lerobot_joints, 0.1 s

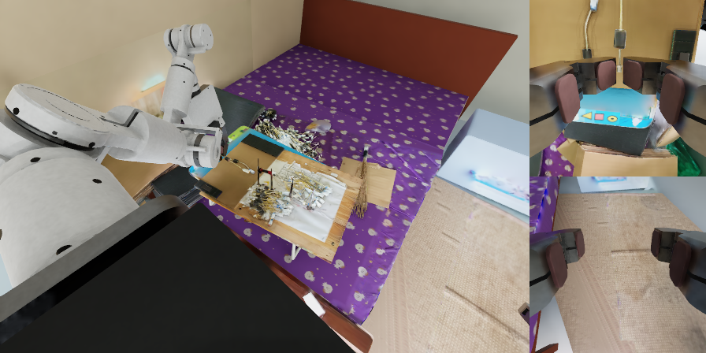R joints 110 -89 72 80 -10 -54 -158, 718 -437 -4, 73 -3 -68, -4 -100 0, 101. L joints -126 -69 62 -81 -14 126 101, 439 691 75, 6 -22 -97, -97 -24 -1, 13. Torso joints 352. Base. Head 45 50. Camera 44 47 819, 46 45 -76, 70 -71 0
{"right_j1.pos": 109.7, "right_j2.pos": -88.6, "right_j3.pos": 71.9, "right_j4.pos": 79.9, "right_j5.pos": -10.2, "right_j6.pos": -53.9, "right_j7.pos": -157.7, "right_grip.pos": 100, "left_j1.pos": -125.7, "left_j2.pos": -69.0, "left_j3.pos": 62.2, "left_j4.pos": -81.0, "left_j5.pos": -14.3, "left_j6.pos": 125.6, "left_j7.pos": 100.9, "left_grip.pos": 13, "t1.pos": 351.7, "forward.pos": 0.0, "left.pos": 0.0, "turn_left.pos": 0.0, "pan.pos": 44.6, "tilt.pos": 49.8}

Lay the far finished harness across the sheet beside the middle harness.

{"right_j1.pos": 109.7, "right_j2.pos": -88.6, "right_j3.pos": 71.9, "right_j4.pos": 79.9, "right_j5.pos": -10.2, "right_j6.pos": -53.9, "right_j7.pos": -157.7, "right_grip.pos": 100, "left_j1.pos": -131.3, "left_j2.pos": -66.2, "left_j3.pos": 66.7, "left_j4.pos": -67.1, "left_j5.pos": -16.7, "left_j6.pos": 117.9, "left_j7.pos": 101.9, "left_grip.pos": 12, "t1.pos": 351.7, "forward.pos": 0.0, "left.pos": 0.0, "turn_left.pos": 0.0, "pan.pos": 44.5, "tilt.pos": 49.9}
